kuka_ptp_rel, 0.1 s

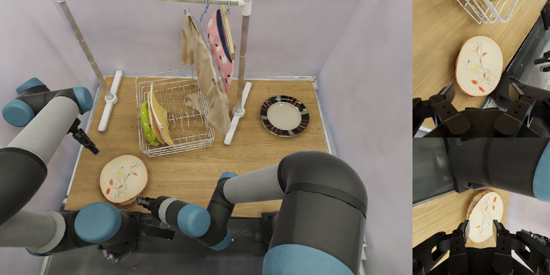R joints -113 -80 146 -203 -93 -102, 78 188 145, 33 66 -68, 8 70 71, 38. L joints -168 -93 123 -88 -113 62, 269 403 164, -39 -48 -78, -55 -56 62, 85. Camera -118 -35 981, 47 2 -88, 1 -100 -1

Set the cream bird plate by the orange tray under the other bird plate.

END
